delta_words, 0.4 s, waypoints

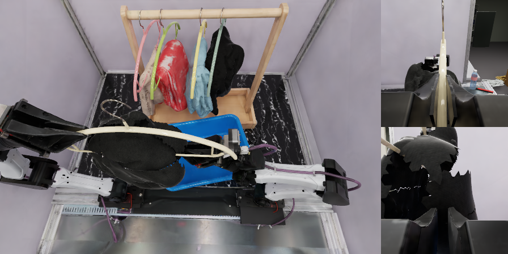R -37 516 236, -75 -66 5, 6 0 100, 10. L -224 352 197, 91 -41 -5, -6 0 -100, 11. Camera 972, -1 87 50, 100 1 0

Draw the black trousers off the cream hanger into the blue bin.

R right 11 up 2 away 10 tipaway 0 close 10 L down 3 near 1 tipright 1 close 11
